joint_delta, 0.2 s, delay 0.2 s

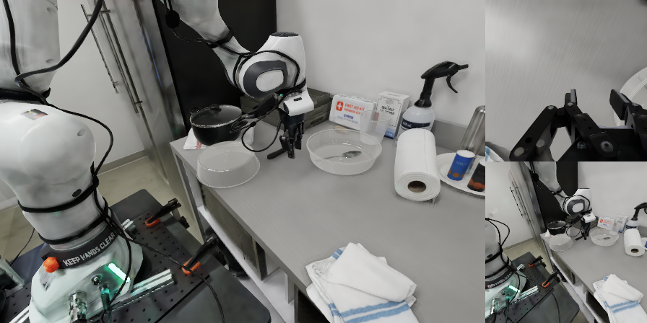R joints 21 26 -29 -125 22 152 55, 574 -86 128, 9 -1 -100, 98 20 9, 45. Camera 35 -474 540, 53 65 -55, 72 -69 -12

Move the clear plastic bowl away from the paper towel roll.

R278635614741550410185499
